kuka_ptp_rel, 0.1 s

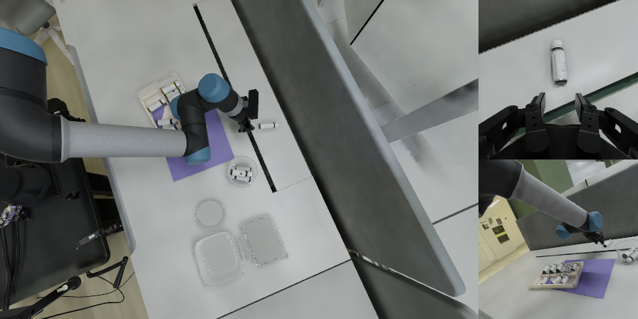R joints -193 -37 78 -155 -95 11, 832 -82 63, 38 -18 -91, -43 -90 0, 40. Camera 677 -336 887, 6 16 -99, 92 -39 0

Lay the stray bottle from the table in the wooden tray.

PTP_REL {A1 -0.45, A2 1.58, A3 -2.99, A4 1.31, A5 0.92, A6 -2.01}
GRIP(40.2)
